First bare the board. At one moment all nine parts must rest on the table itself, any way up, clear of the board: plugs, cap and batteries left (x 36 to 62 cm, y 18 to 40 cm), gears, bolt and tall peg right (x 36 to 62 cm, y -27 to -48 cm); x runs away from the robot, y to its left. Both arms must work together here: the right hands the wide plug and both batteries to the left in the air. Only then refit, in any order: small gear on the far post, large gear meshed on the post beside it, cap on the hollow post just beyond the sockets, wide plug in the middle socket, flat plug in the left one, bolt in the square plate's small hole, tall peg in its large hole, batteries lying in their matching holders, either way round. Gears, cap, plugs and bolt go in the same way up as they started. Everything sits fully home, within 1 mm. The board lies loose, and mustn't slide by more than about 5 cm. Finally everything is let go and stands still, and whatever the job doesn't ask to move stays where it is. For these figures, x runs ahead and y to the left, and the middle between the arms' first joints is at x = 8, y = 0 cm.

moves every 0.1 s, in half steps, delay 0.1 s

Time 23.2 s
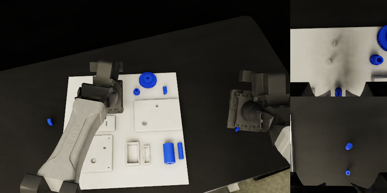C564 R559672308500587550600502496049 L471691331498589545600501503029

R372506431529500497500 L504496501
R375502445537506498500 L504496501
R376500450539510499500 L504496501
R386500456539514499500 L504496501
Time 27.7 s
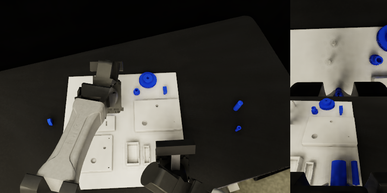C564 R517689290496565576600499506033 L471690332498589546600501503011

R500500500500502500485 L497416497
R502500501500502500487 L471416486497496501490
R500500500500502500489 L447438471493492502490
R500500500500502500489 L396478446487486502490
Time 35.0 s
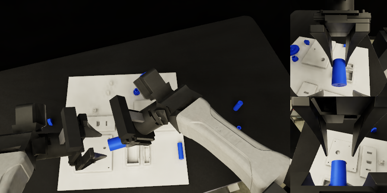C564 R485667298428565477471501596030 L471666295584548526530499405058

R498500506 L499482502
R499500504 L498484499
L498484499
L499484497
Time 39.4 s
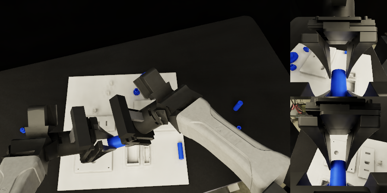C564 R485667299427565478471499596056 L478668297587543526529499404030

L498498506
R514498503 L480498502504500499490
R527498507 L465496498
R553500512500506500489 L422496487504490499490
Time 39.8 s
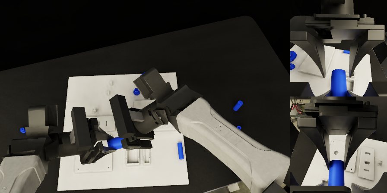C564 R485667299427565479472499596055 L477668296586544525528499404030

R574502511500510500489 L382496479503480499490
R573498498499528502500 L348500474501462498490
R557484488504544506500 L337502468501452498490
R541474485510566508500 L340504460501444498490
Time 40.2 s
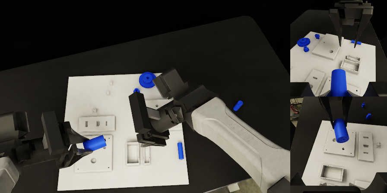C564 R499673299427567485485506599045 L454671294580545540546497411030

R532470501514584509500 L343498464504442501490
R529472514516596510500 L337494474509440505490
R527474520514602509500 L330494482509436510490
R529476519514606509500 L338500485507440509490
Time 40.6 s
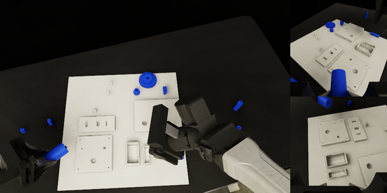C564 R508673293430569517526503596045 L428674288563546562572495431030

R536478519511608510500 L348502485506442508490
R543480515511610510500 L388526492506456508490
R550482514509612510500 L423554496504468506490
R557486507509614510500 L458572498503482503490
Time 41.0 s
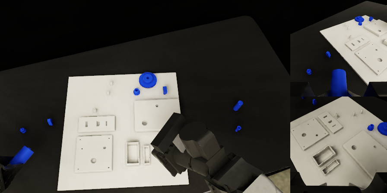C564 R514674292447569550569499573045 L408677285544548576587499451030

R562490505507614509500 L476580502504488501490
R566498500506606508500 L482560502503492503490
R568508494503598503500 L482538504505494504490
R560532492504578501500 L481514506506494506490
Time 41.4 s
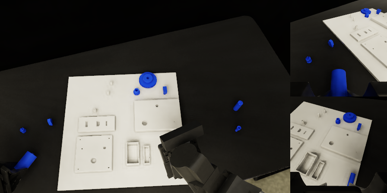C564 R520673291476565572595500531045 L408688285543549576588496452030

R550552490502560501500 L483506505507494505490
R538558494501540498500 L487504500505494504490
R525552496501524498500 L491506497504494501490
R504522501503512503500 L493506495
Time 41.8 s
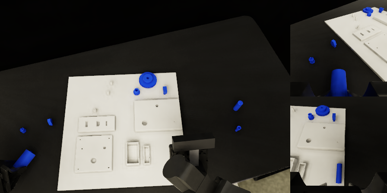C564 R528682290496567575600497508045 L407688286542548577588500452030

R492504506506506506500 L493506495
R485494507506502506500 L493504495
R485494505504500506500 L492500497
R486496504504500506500 L494496500
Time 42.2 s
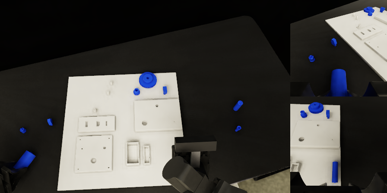C564 R528683290498566575600498505045 L406690285541547578589499454030

R487496502504498506500 L498496499
R489496502
R495500502
hold
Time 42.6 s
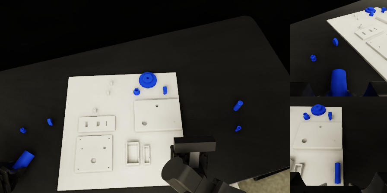C564 R527682290496564576600500505045 L406690286540547578589500455030

hold
hold
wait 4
R502510507 L500502500
R501520515 L500504500
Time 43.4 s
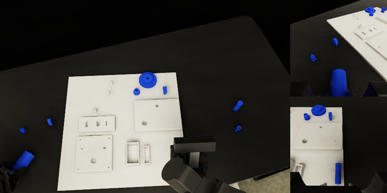C564 R527682290495564577600501505045 L406690285540547578589499455030

R500528517 L500504500
R499530521499500497500
R496524518 L499502502502500501525
R493520514 L499500502502500501525
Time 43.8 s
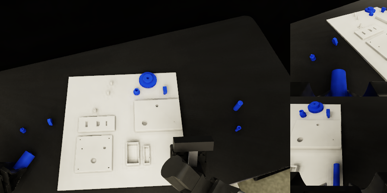C564 R527687292498565576600498504045 L406690285540547578589499455035

R494516511 L499498502502500501519
R495516509 L499496504
R494510506 L497482501
R494504504 L498468499
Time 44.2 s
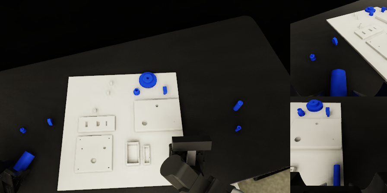C564 R527690293498564577600499504045 L406690285540547579589500455054

R496502505 L497438497
R497502503 L498412495
L496412499
R500504500 L496424501
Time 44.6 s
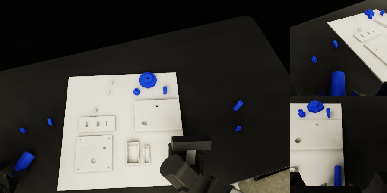C564 R527690294497563577600499504045 L405681285539547579590501456054

R498504499 L503456497
R496504499 L508480494497504497500
R496502499 L508486496
L504484501
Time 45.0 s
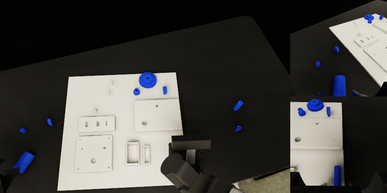C564 R527690294497565576600499505045 L405678284539547579590500456054

L501482503
L499482504
L498484506
L499486504
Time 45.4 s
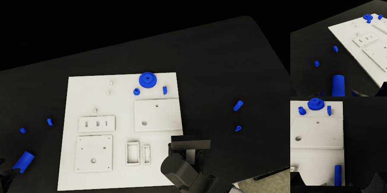C564 R526690294496565576600499506045 L405677284540548579589500455054

L501492503
L504496501
L502496501
L501496503
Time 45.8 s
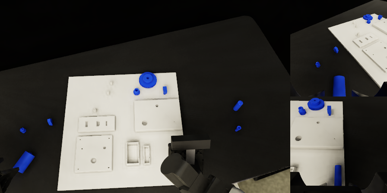C564 R526690294496565576600499506045 L405677284540548578589500455054

L501496503
L501496503
L501496503
hold
hold
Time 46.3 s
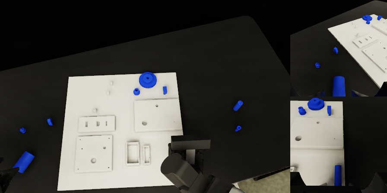C564 R527690294496565576600499506045 L405676284540547579589500454054

hold
hold
R500500500500500500472
R501500498500500500472
R501500498500500500469
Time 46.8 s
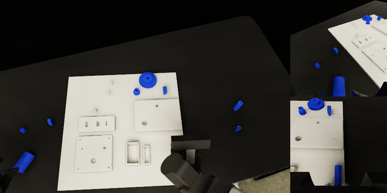C564 R527690294496565576600499506022 L405676284540547579589500454054

R500500500500500500487
R500500500500500500488
R500500500500500500488
R501500498500500500488
hold
R500490500 L502484501
R500478500 L504470501
R500446500 L526448505500510500485
